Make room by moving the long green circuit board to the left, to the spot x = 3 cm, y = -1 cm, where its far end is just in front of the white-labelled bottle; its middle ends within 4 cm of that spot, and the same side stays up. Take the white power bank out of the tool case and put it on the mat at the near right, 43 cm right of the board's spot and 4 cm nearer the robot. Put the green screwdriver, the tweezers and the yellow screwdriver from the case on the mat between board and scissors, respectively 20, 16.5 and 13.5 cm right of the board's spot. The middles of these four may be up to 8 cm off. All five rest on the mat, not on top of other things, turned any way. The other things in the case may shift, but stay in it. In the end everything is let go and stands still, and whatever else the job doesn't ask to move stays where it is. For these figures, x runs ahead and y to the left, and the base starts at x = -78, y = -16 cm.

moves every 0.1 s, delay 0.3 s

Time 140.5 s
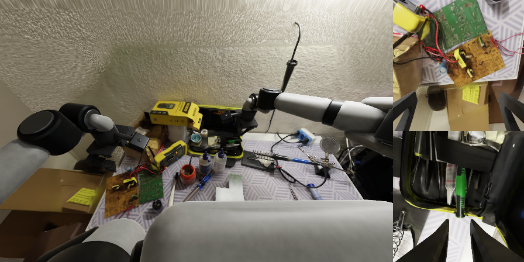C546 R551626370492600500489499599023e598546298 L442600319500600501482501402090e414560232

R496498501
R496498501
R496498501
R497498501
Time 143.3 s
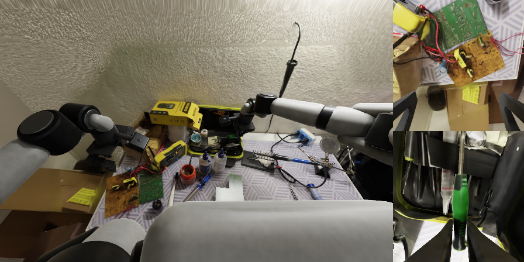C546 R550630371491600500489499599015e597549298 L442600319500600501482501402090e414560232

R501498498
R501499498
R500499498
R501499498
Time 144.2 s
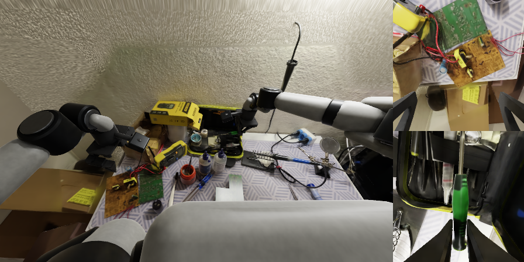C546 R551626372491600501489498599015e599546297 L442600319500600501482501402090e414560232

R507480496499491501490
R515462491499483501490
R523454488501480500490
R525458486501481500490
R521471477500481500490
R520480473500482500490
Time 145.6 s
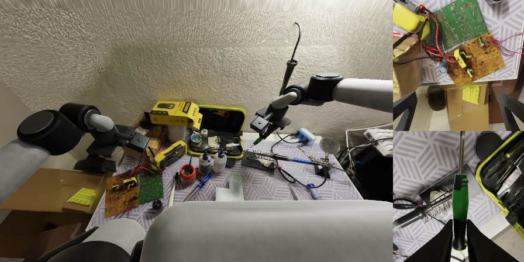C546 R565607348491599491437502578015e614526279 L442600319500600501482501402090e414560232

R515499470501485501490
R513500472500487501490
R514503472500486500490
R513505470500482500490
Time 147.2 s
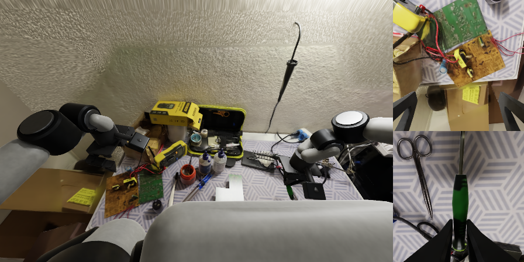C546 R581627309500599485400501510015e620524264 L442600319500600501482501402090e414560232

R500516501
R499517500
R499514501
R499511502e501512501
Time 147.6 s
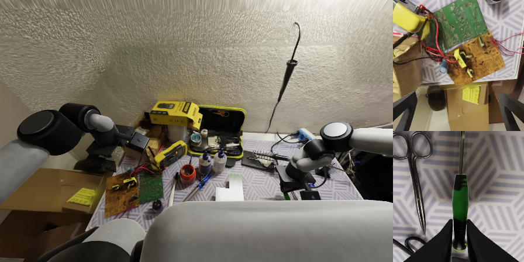C546 R581635308500599484400500502015e620529267 L442600319500600501482501402090e414560232

R499508502e502510500
R500507499
R500508497
R501508499
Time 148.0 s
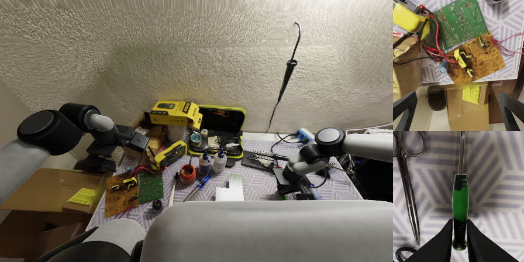C546 R581641309499599484400499502015e620534269 L442600319500600501482501402090e414560232

R500509501
R500506501
R500503501500500500514
R500501501500500500514
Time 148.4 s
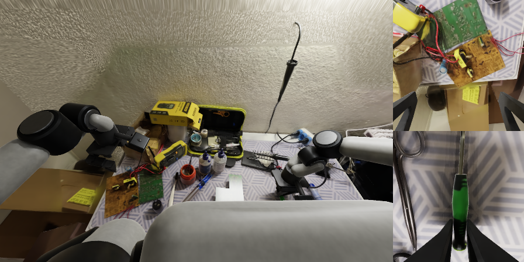C546 R581644308499599483400500501015e620536269 L442600319500600501482501402090e414560232

R500501501500500500512
hold
hold
hold
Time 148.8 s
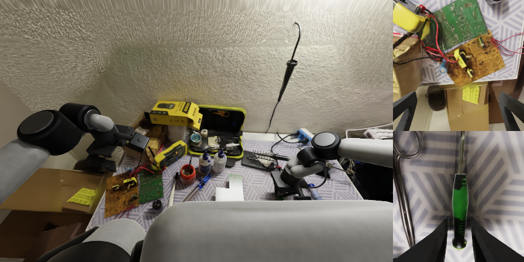C546 R581645307500599483400500501026e620537269 L442600319500600501482501402090e414560232

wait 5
R500480501
R499462501500501500500
R499455504501509499500
R502461505502517497500
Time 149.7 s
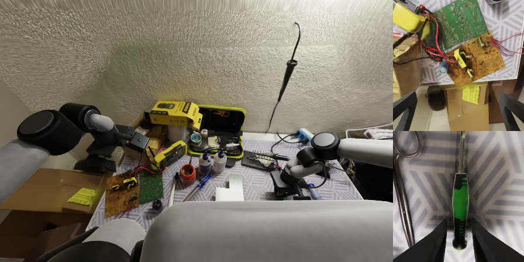C546 R581645307499598483400500502027e620536269 L442600319500600501482501402090e414560232

R501466503502520497500
R499465502501519497500
R499465506501519497500
R497467506502519498500
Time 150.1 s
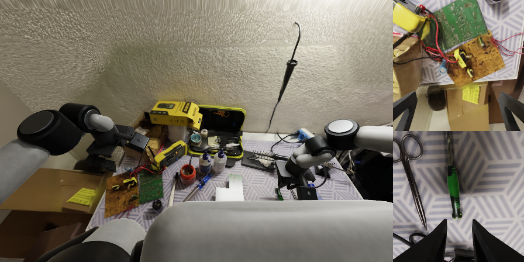C546 R579630309498599484401500517027e621527265 L442600319500600501482501402090e414560232

R494470508502520498500
R491473510501520498500
R488477515501519498485
R486481516501519498485
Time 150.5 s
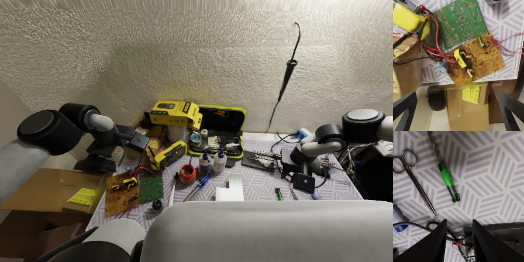C546 R578618312496599487410502543027e620518259 L442600319500600501482501402090e414560232

R485486516501519498492
R482489515501518499500
R481491516501518499500
R481491517501518499500
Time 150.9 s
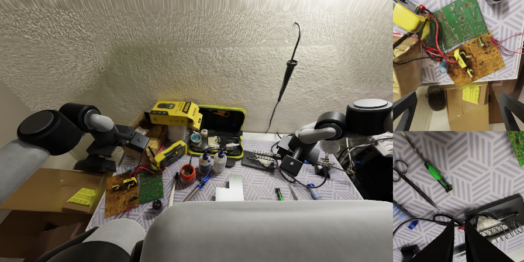C546 R575611318496599490426504568011e620515258 L442600319500600501482501402090e414560232

R479493518501518499500
R478493520501518499500
R475495521501518499500e491508529
R474496522501518499500e488508532
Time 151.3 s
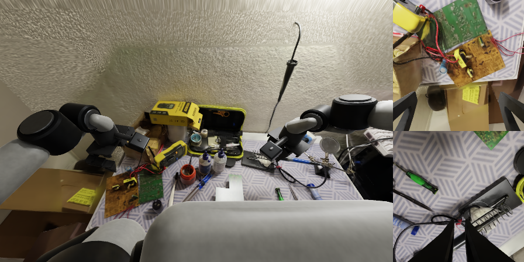C546 R569609325496600493448504585012e619518263 L442600319500600501482501402090e414560232

R475496525501518499500
R475495526502518499500
R475496526502518499500
R475498523501518499500
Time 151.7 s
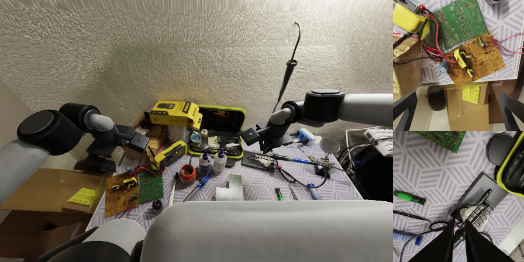C546 R560608333497600495474504596012e616523273 L442600319500600501482501402090e414560232

R476499522501518499500
R477501519501518499500
R478507518500516500500
R478510518500514500500
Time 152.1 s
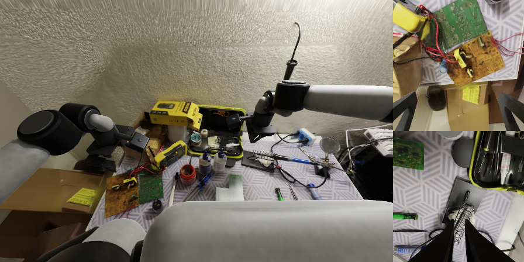C546 R552607344499600499501501600012e609530286 L442600319500600501482501402090e414560232

R483521512500508500500
R486528506
R493528503
R495522503
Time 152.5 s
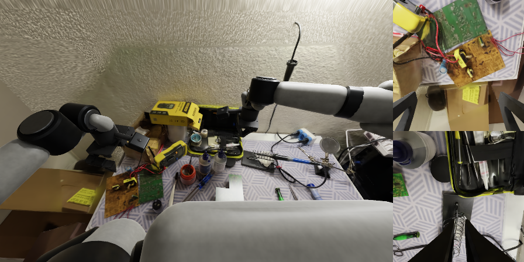C546 R545610352500600501524499597012e600538296 L442600319500600501482501402090e414560232

R496517501
R496514499
R499512498e497501501
R500510499e498499501
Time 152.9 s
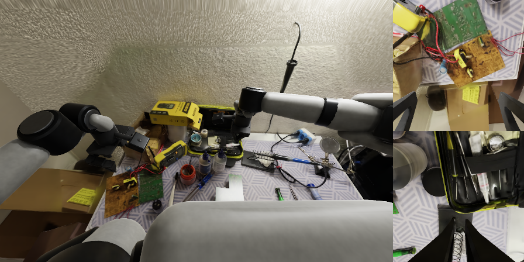C546 R543619355500600501526499597012e597545299 L442600319500600501482501402090e414560232

R499508497
R497505500
R498506500
R499508498
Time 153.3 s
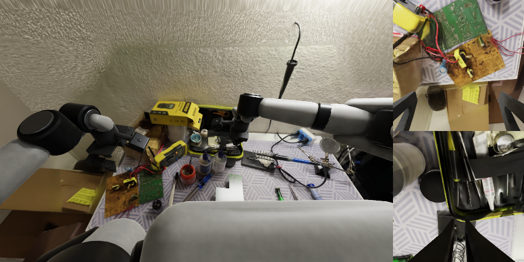C546 R543625354500600500526500597012e596547299 L442600319500600501482501402090e414560232

R499505499
hold
hold
hold
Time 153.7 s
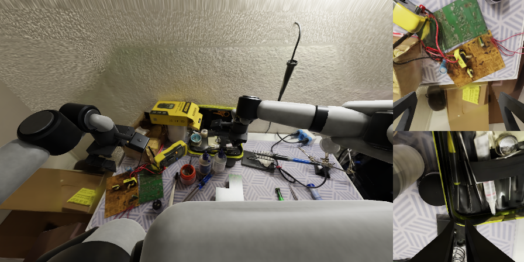C546 R543627354500600500525500597012e595548299 L442600319500600501482501402090e414560232

hold
R499501505500494500500
R498502511500488500500
R500505511499488500500
R500505510500492500500
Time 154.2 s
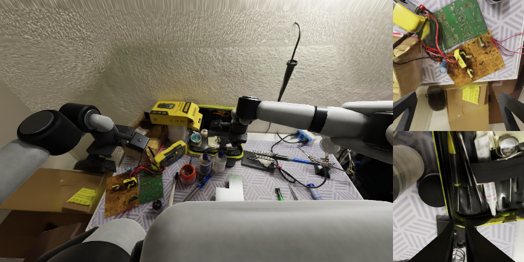C546 R542628354500600501524499597012e595549299 L442600319500600501482501402090e414560232

R500504505500495499500
R499505500
R498505500
R500506500
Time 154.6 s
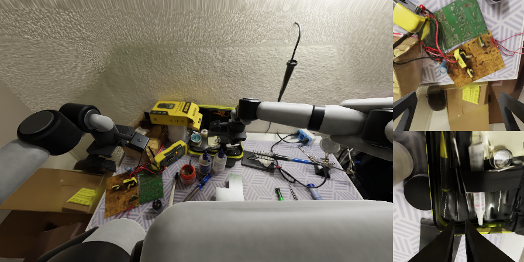C546 R542630359499600501511499599012e594547300 L442600319500600501482501402090e414560232

R500507499
R500508499
R499505499
R499502499
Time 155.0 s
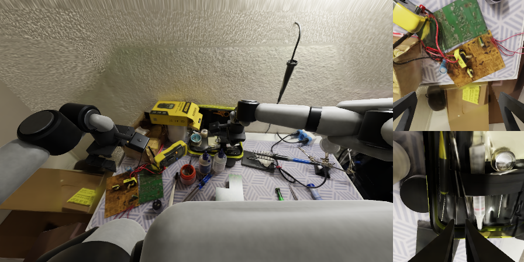C546 R542632359500600501509499600012e593548300 L442600319500600501482501402090e414560232

hold
hold
hold
hold
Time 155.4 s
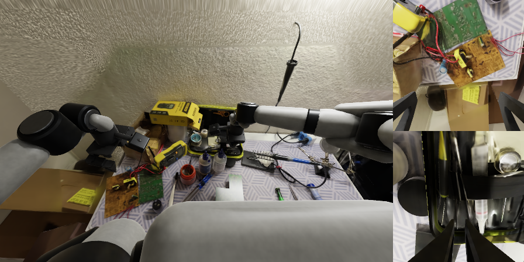C546 R542634359500600500509500600012e593550300 L442600319500600501482501402090e414560232

R501508499
R502515498
R501516496
R500512498
R498505500500500501488
R499501500500500501488
hold
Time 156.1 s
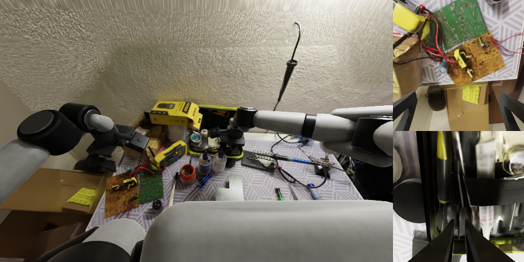C546 R542639358500600500509500600012e592552300 L442600319500600501482501402090e414560232

hold
hold
hold
R499493500
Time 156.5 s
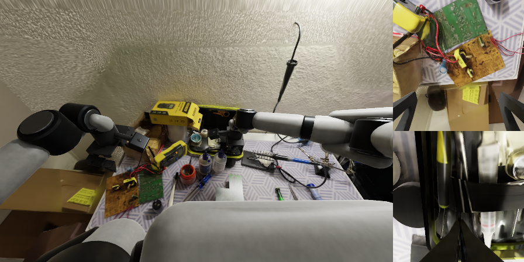C546 R542641358500600500509500600001e592553300 L442600319500600501482501402090e414560232

R500488501
R500477501
R501468501
R502464501
R503465500
R503478500
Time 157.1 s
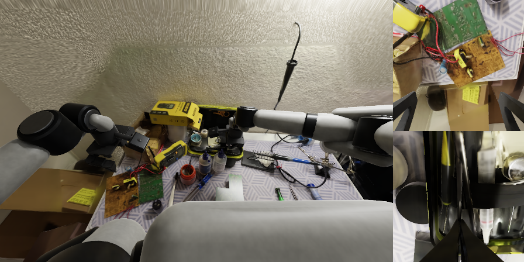C546 R541636358499600500508500600001e593551300 L442600319500600501482501402090e414560232

R503491500
R502498499
R502498498
R502498498
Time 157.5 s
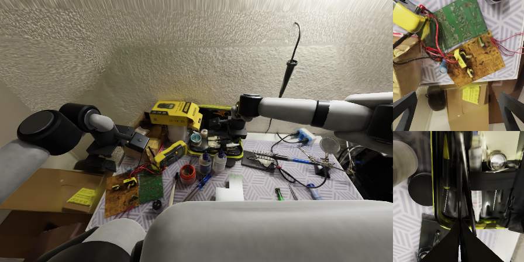C546 R541626359499600502507498600001e595544300 L442600319500600501482501402090e414560232

R502499498
R501499499
hold
hold
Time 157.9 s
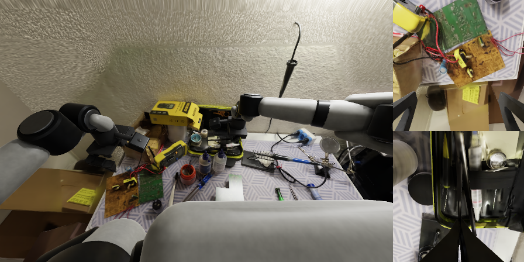C546 R541626359499600501508499600001e595544300 L442600319500600501482501402090e414560232

R507483496500492500499
R513468493500484500499
R519460492502480499499
R522463491502480499499
R521472483501480499499
R522479480501481499499
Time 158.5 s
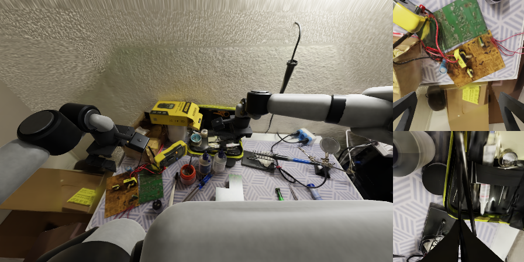C546 R544619355499600499494501600001e599537296 L442600319500600501482501402090e414560232

R522484475501481499499
R522488472501480499499
R516493483501488499500
R515496483502490499499
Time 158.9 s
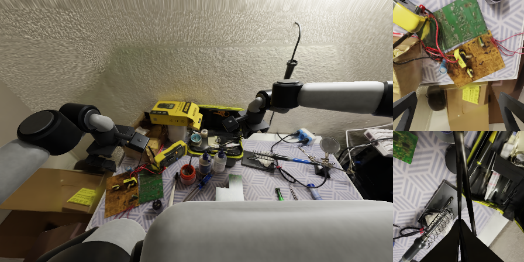C546 R550610349498600500469500595001e607526288 L442600319500600501482501402090e414560232

R513498476502485499499
R512499476501487500499
R516500479501488500499
R516499475502484500499
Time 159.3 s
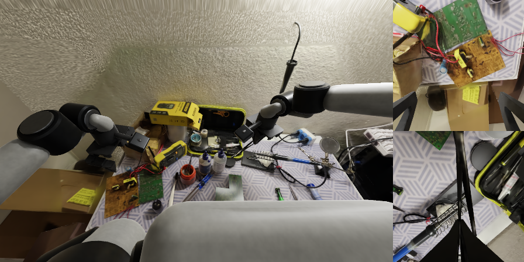C546 R557607338500600500447500585001e612519277 L442600319500600501482501402090e414560232

R512499478501487500499
R513501479501487499499
R514502478502482500499
R514506472500480500500
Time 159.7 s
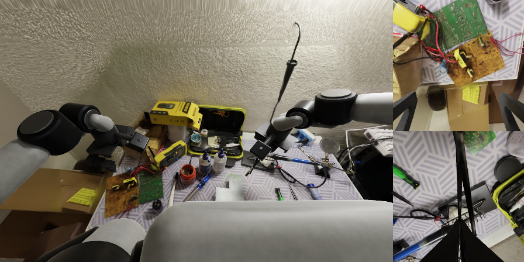C546 R562608327500600499432500573001e615515267 L442600319500600501482501402090e414560232

R516509475500481500499
R513514478501481500499
R513521476501483500499
R510519480500487500499
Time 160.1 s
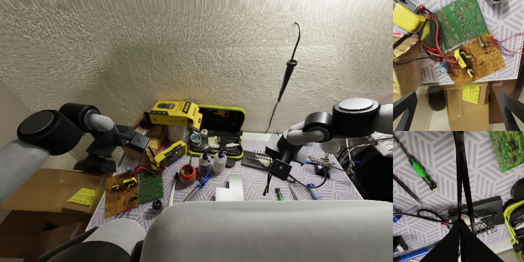C546 R567610318500600500418500557001e617512260 L442600319500600501482501402090e414560232

R507525486499487500499
R506532491500484500499
R504528493499487500499
R498529490498489501500
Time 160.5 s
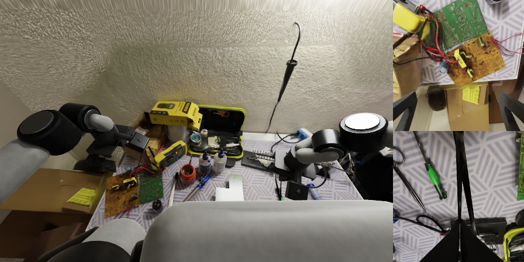C546 R571617310500600502406500534001e617513257 L442600319500600501482501402090e414560232

R500530496500489501499
R501529496499489500499
R499525494498494501500
R497520497499497501499
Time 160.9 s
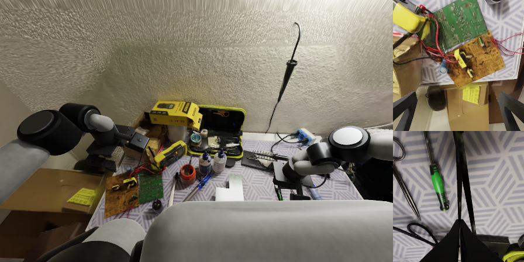C546 R574628308500600502402500518001e618517261 L442600319500600501482501402090e414560232

R499517498
R498514499
R498512499
R499508499
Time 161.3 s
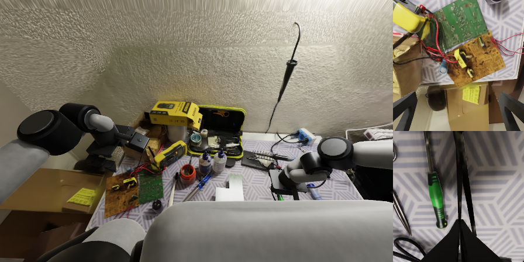C546 R574637307500600501401500511001e618522266 L442600319500600501482501402090e414560232

R500507499
R500508499
R499509499
R498509499
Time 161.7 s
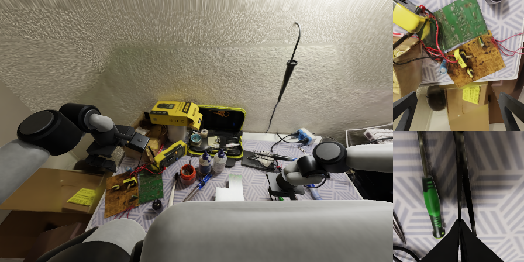C546 R573641307500600501401500511001e617525268 L442600319500600501482501402090e414560232

R499506499500499500514
R499503500500500500512
R500501500500500500509
hold
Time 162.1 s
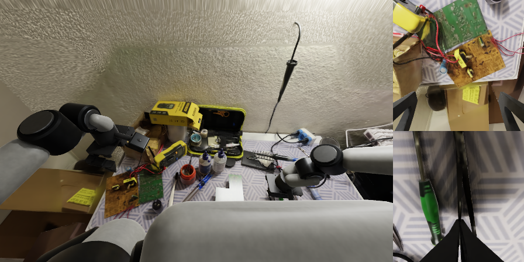C546 R574644307500600501401500511002e617527269 L442600319500600501482501402090e414560232

hold
hold
hold
hold
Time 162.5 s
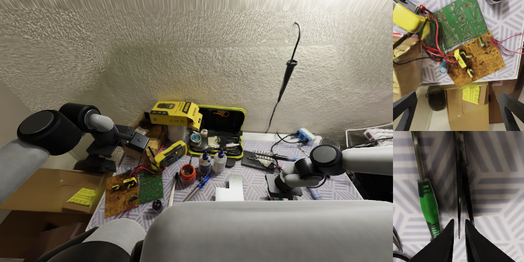C546 R574644307500600501401500511012e617527269 L442600319500600501482501402090e414560232

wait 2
R499481500
R500462501
R499452505500509500500
R502455510499518498500
R499457509498520498500
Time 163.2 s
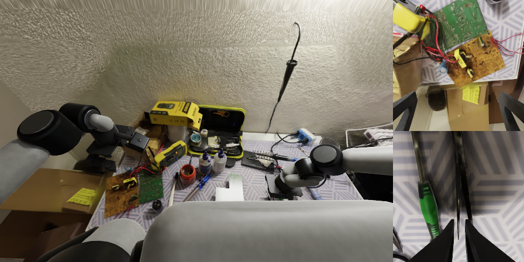C546 R573641306500600500401500510012e617526268 L442600319500600501482501402090e414560232

R498456511499519499500
R495460514499520499500
R493463518498520499500
R488470522498519499500
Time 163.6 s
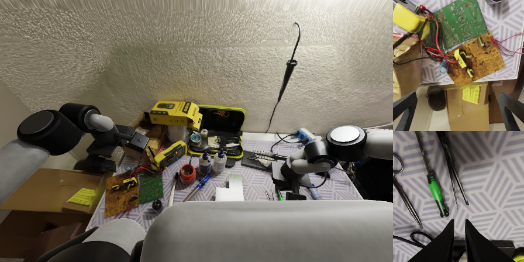C546 R572625307500600495405501531012e617517261 L442600319500600501482501402090e414560232

R484475524498519499500
R482483524497518499500
R481486523497517500500
R481490524498518500500
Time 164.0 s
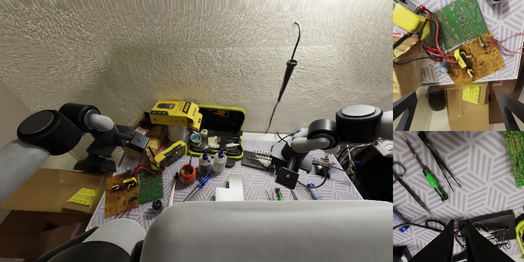C546 R570614312500600492416504555012e617513259 L442600319500600501482501402090e414560232

R482492526497519499500
R479494528497519499500
R476496530497518500500
R483499516497510501500
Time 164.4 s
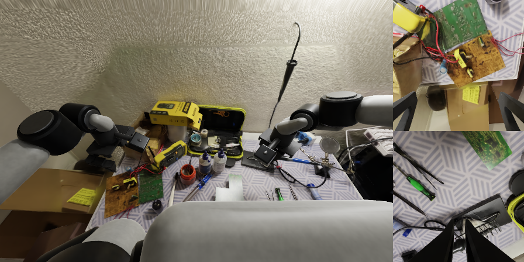C546 R562608323497599489437507577012e615515267 L442600319500600501482501402090e414560232

R484499517497510501500
R483498523497515500500
R484498520498512500500
R480497518498510500500
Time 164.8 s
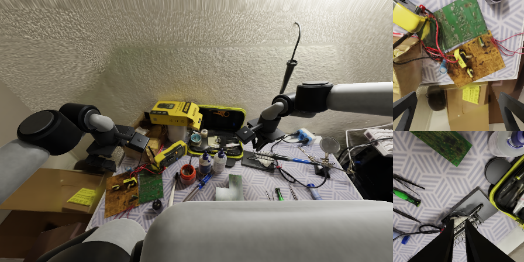C546 R555607333495599488453509588012e612519277 L442600319500600501482501402090e414560232

R480499522496515500500
R484499519497511500500
R480497518498511501500
R479498522496515500500
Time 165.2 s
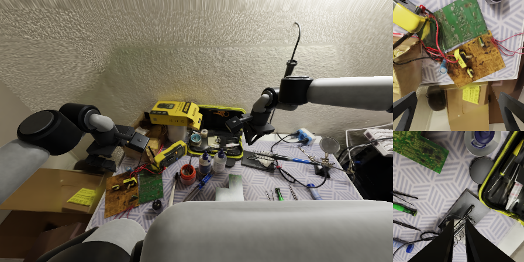C546 R549607342493599485473513595012e608524286 L442600319500600501482501402090e414560232

R484498519497511501500
R481499516498511501500
R482502519497516500500
R480513522493514501500
